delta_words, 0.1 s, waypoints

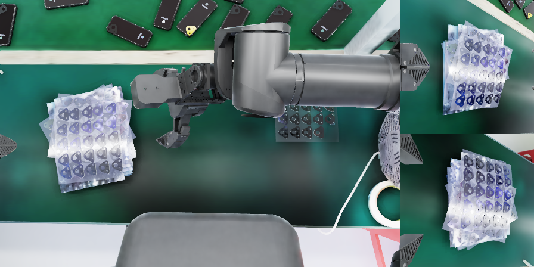R -123 781 173, -52 84 -12, -21 1 98, 103. L -434 760 108, 56 82 13, 22 0 -98, 0. Camera 861, -3 98 17, 100 3 0

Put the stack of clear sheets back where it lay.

done
